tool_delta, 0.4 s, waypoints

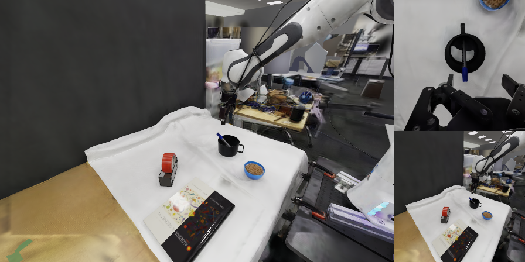R 158 376 729, 0 100 -3, -57 -2 -82, 88. Camera 591, -1 51 86, 100 2 0

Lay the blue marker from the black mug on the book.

R445486579503499494500
